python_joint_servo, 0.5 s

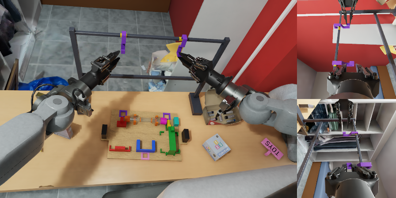R joints 13 19 -68 125 -13 -18 15, 534 -48 329, 77 64 0, 0 0 100, 16. L joints 149 10 -95 -113 14 -5 -21, 550 173 317, 73 -68 0, 0 0 -100, 33. Camera 15 232 873, 53 -20 -83, -16 -98 14
right.servo_j([0.225, 0.333, -1.189, 2.181, -0.224, -0.314, 0.263])
right.gripper.move(0.016)
left.servo_j([2.594, 0.180, -1.663, -1.978, 0.248, -0.080, -0.374])
left.gripper.move(0.033)

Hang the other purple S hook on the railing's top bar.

right.servo_j([0.232, 0.356, -1.180, 2.140, -0.213, -0.293, 0.259])
right.gripper.move(0.001)
left.gripper.move(0.034)
